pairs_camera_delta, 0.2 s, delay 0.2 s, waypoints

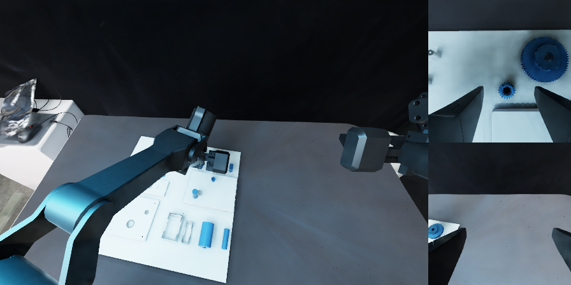R 282 -6 328, -3 -27 96, 100 3 4, 86. L -48 56 575, 6 18 98, 98 17 -9, 50. Camera 557, 2 -59 -81

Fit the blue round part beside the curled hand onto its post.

L: position x=-1 y=+7 z=+12 rotation rx=-0.3 ry=+0.1 rz=+0.1 grip=-20
